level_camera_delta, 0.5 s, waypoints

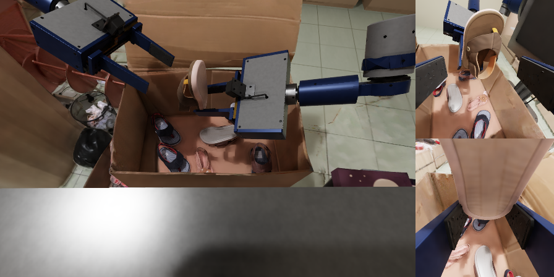R -10 349 269, -87 42 24, 16 -23 96, 46. L -100 275 284, 84 35 -41, -36 -20 -91, 86. Base. Head 0 63. Camera 628, 0 89 45, 100 0 0

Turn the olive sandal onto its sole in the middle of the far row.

R500500500500500500454 L522514489517498467500 B500500500 E500499
